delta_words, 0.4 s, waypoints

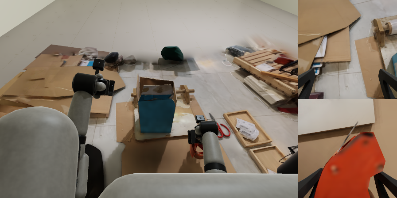R 258 727 399, 2 94 34, 100 0 -4, 73. L -227 451 520, -12 67 73, 98 20 -1, 89. Base. Camera 821, 0 72 70, 100 0 0

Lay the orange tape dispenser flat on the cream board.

R right 0 close 11 L right 0 B520499501
